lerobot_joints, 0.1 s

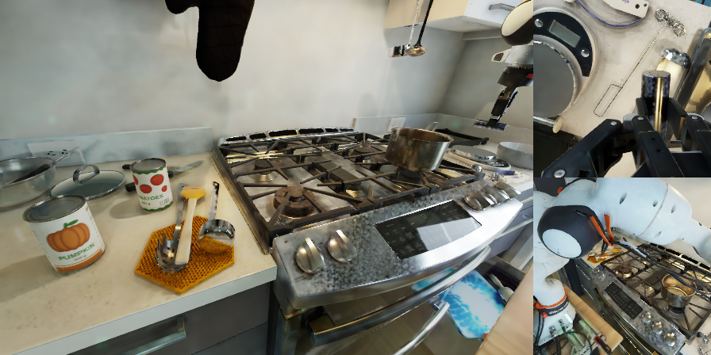R joints -79 38 29 -85 -21 123 -55, 397 -618 191, 3 -9 -100, -15 98 -10, 24. Camera 168 401 324, 76 -47 -46, -51 -86 4
{"j1.pos": -79.5, "j2.pos": 37.6, "j3.pos": 29.0, "j4.pos": -84.8, "j5.pos": -20.9, "j6.pos": 123.4, "j7.pos": -55.1, "grip.pos": 28}

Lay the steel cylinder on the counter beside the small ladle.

{"j1.pos": -76.7, "j2.pos": 46.4, "j3.pos": 26.8, "j4.pos": -73.2, "j5.pos": -21.3, "j6.pos": 118.9, "j7.pos": -54.2, "grip.pos": 0}
